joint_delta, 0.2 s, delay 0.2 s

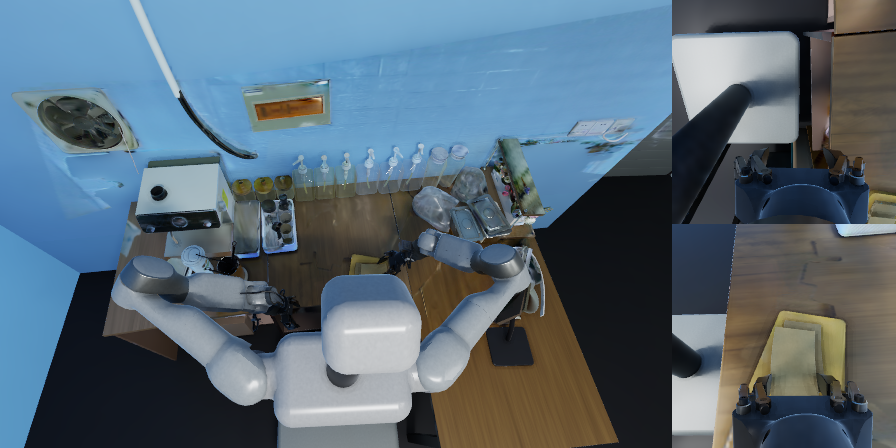R joints 29 41 -108 79 52 7 -39, 463 -198 44, 0 53 -85, 100 1 0, 61. L joints -53 -40 130 -127 126 -20 -8, 257 139 118, 0 -34 -94, 100 0 0, 76. Camera -109 28 1485, 49 -3 -87, -4 -100 1

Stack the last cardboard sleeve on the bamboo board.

R494512505495509491506498 L500500500500500500500501
